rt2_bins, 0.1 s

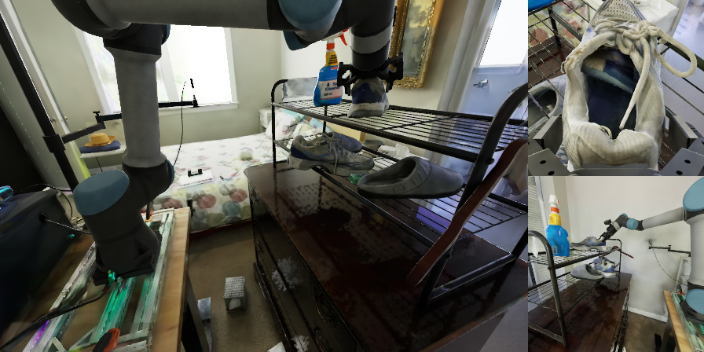R 704 -27 386, 50 52 -69, 76 -64 7, 85. Camera 274 -548 439, 21 88 -43, 96 -26 -6

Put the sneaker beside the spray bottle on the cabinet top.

0 129 128 127 128 129 128 120
